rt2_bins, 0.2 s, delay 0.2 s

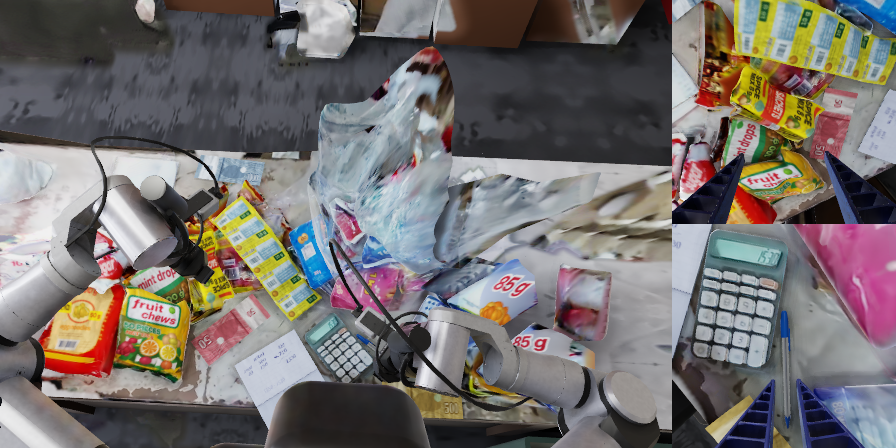R 288 -109 48, 20 28 -94, 82 -58 0, 22. L 407 266 194, 21 -5 -98, -56 -82 -8, 77. Camera 71 -12 1100, 42 1 -91, 5 -100 1

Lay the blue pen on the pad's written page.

0 128 128 124 128 128 128 203 128 128 128 128 128 128 67
